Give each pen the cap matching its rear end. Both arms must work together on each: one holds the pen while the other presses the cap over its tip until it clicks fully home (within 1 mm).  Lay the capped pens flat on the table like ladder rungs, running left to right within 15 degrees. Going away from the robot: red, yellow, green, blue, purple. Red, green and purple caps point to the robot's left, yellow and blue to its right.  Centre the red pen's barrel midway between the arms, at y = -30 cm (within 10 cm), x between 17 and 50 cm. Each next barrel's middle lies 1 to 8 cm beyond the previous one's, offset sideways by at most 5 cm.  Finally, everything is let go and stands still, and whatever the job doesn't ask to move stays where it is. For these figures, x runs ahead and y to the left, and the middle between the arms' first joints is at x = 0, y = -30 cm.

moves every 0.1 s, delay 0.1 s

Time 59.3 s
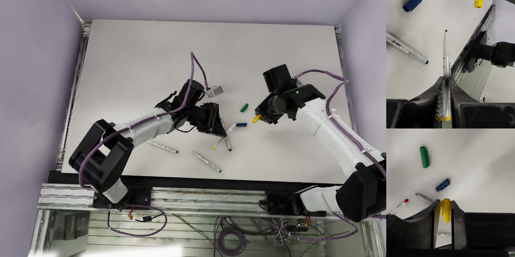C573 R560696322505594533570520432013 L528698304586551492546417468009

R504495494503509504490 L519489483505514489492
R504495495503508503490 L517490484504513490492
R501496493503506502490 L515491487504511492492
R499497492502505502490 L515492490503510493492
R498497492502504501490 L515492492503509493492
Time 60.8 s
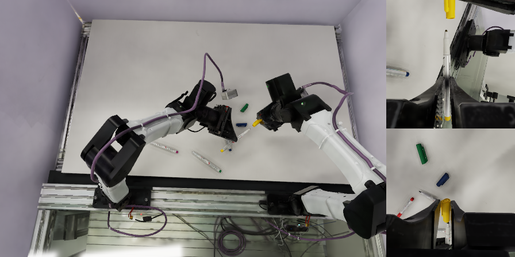C573 R560694318505593536561525425013 L536695300589541480530414458009

hold
L499502500
L499502500
L499502500
L499502500
L499502500
L499502500
L499502500
L499502500
R500502499 L499502500
R500503499 L499502500
R499503498 L499502500
R498502497 L499502500
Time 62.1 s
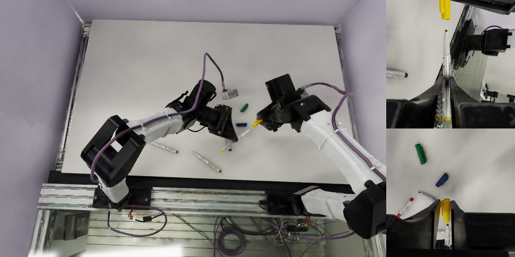C573 R560695317505593535561525425013 L537694300589540480529414458009

R496501496 L499502500
R495500496
R496499497 L499502500
R498498499
R499498499
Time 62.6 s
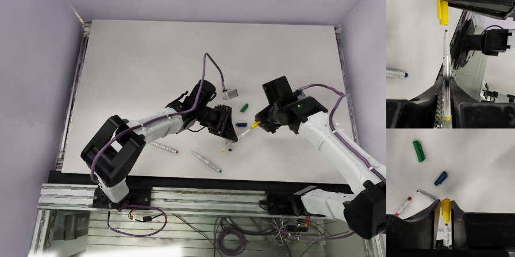C573 R558696317505593535562525425013 L537695300589541480530414458009

R500498499
R500498499
R500498499
R500498499
R500498499
R500498499
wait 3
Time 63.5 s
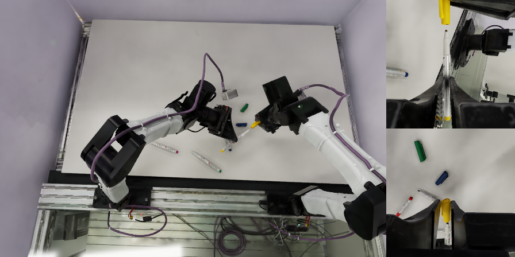C573 R558695317505593536561526425013 L536695300589541480530414458009

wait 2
R499500498
R499500497
R497500495
R495500494
R493500492
R492500491
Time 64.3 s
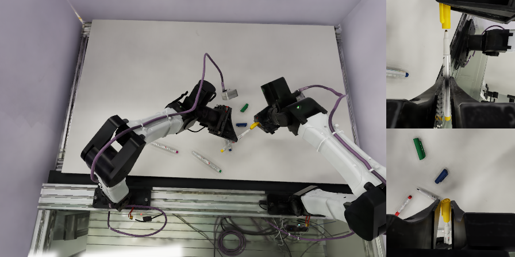C573 R556696315504593535562525426013 L536695300589541480530414458009

R491500490
R489500489
R484501483499499502490 L502497507503499499492
R480501480497497503490 L504493513506497498492
R478503477494494505490 L508488521510496496492
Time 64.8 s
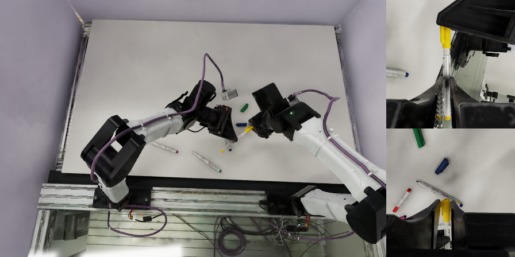C573 R551695311504593536561526426013 L536695300589541480530414458009

R477504476492492506490 L511484528513494495492
R473505471489490509490 L514480534516493494492
R468506467487488511490 L516477539519492492492
R469506468487489512490 L516477539519492492492
R469505468487489512490 L516476539519492492492
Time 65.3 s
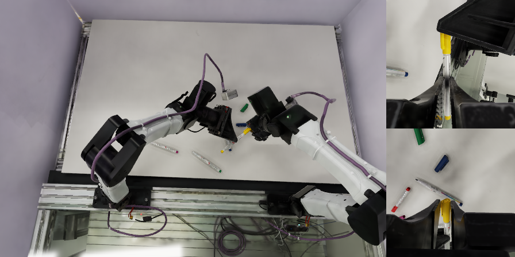C573 R551696311506593537562526426013 L536695299589541479530414459009

R470504469487489512490 L516476540519492492492
R470504470487489512490 L516475540519492492492
R471504470487489512490 L516475540519492492492
R471504470487489512490 L516475540519491492492
R470503470487489512490 L516475540519491492492
R471503470487489512490 L516475540519491492492
R471503470487489512490 L516475540519491492492
R471503470487489512490 L516475540519491492492
R478502477490492509490 L513480531515493494492
R484501483492494507490 L510483524512495495492
R488501487493495506490 L508487518510496497492
R489501487493495506490 L508487517509496497492
R492500490495497505490 L506490513508497497492
R495500493496498504490 L505491510506498498492
R497499495497498503490 L504493507505499499492
R499499497497499502490 L503494504504499499492
R501499499498500502490 L502496502503499500492
R503499501499500501490 L500498501502500500492
R504498502499501500490 L499499499500500501492
R504498503 L498500498
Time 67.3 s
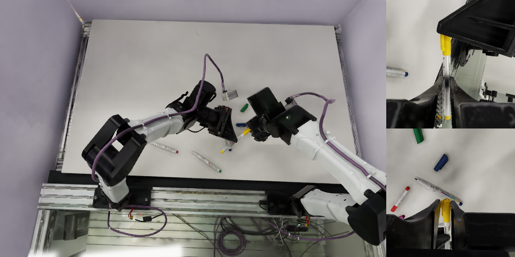C573 R551696310506593537561526425013 L536695299589540479530414459009

R504498502 L498500498
R504498502 L498500499
R504498502 L498500499
R504498502 L498500499
R504498502 L498500498
R503498502 L498500499
R503498502 L498500498
R503498502 L498500499
R503498502 L498500499
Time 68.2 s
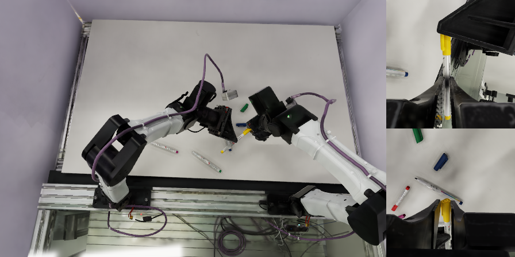C573 R551696310504593536561526425013 L536695299589540479530414459009

R502498503 L498500499
R502497503 L498500498
R502498503 L498500498
R502499503 L498501498
R502500502 L498502498
R502500502 L498502497
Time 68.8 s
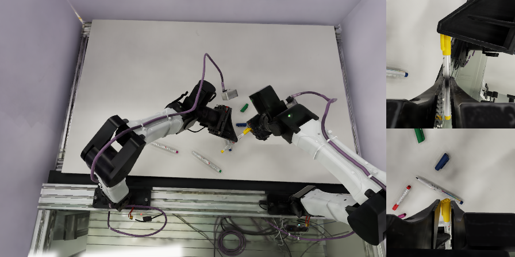C573 R551695311504593536561527426013 L536695300589541480530414458009

R502500502 L498502497
R502501502 L498502498
R502501501 L499502497
R502501501 L499502497
R502501501 L499502498
R502501501 L499502498
R502501501 L499502498
R502501501 L499501498
R500501499500500499521 L500500500
R499501498500500500521 L501499502500500500492
R499501498500500500519 L501499502
R491501497499498504500 L506492508505500496492
R492491497499497506500 L510487513508500493492
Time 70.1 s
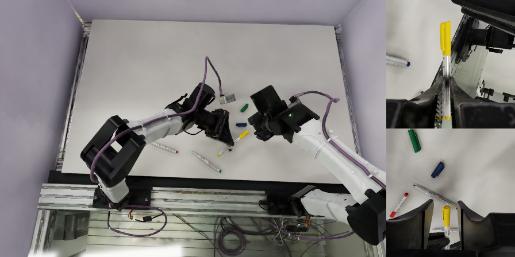C573 R555695311511592537561523424033 L533698296586546476536414464009

R495482498498496506500 L511486514509500492492
R493477498499491506500 L508487521513500493492
R488474496500486506500 L505489527518501494492
R476485489500478505500 L501491535525502497492
R466495483499473505500 L497492544530503499492
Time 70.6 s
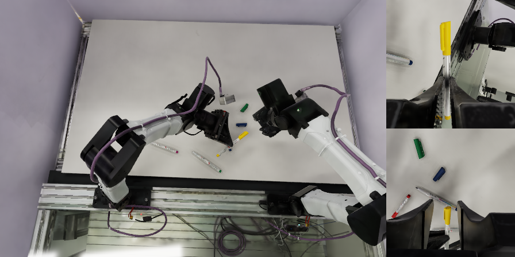C573 R558689313512592538565522428033 L532700297585548477536416459009

R459502481500469505500 L494491550534505500492
R454505480500467505500 L491492552536507501492
R454508481501467506505 L488496550536509503492
R454511481500467506505 L486499548535511505492
R455514479500467506505 L484500547534512506492
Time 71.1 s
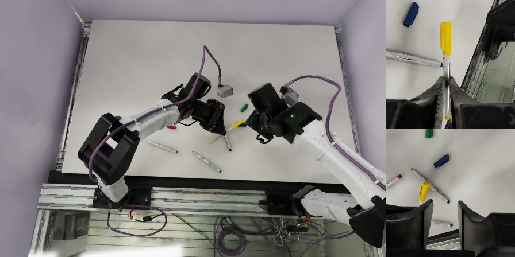C573 R551689310505591542584518450036 L527700308581556486535433435009

R455515478500466506500 L483502547533513507492
R455516477500466506500 L480503547532514508492
R455516476500466505500 L479504546531515508492
R455515475500466505500 L478503546530517509492
R455516475500466505500 L477502545529518509492
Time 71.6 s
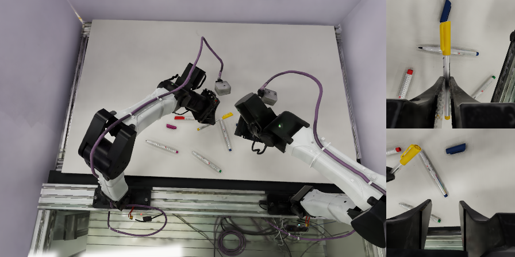C573 R541692306494589546598514485038 L517704320572569493527462412009

R456517473500466505500 L477502545528519509492
R457518473500466505500 L476502543527520509492
R457517471500466505500 L476504542525520509492
R457517471500466505500 L476505540524520509492
R458517470501465505500 L482512536521518507492
